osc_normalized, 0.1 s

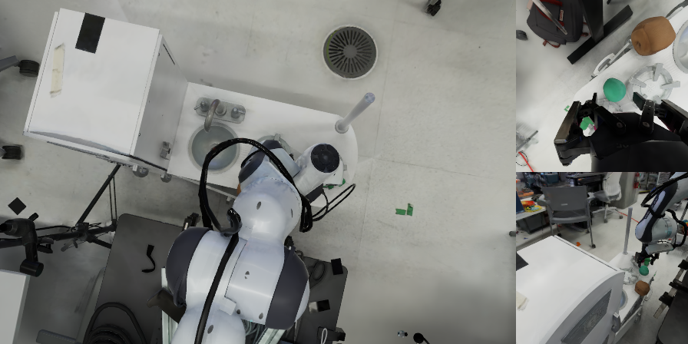R 537 -100 71, -12 6 -99, 54 84 -1, 81. Camera 434 -4 1351, 8 2 -100, 28 -96 0

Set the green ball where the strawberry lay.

[-0.002, 0.001, -0.018, 0.000, 0.000, 0.000, -0.88]
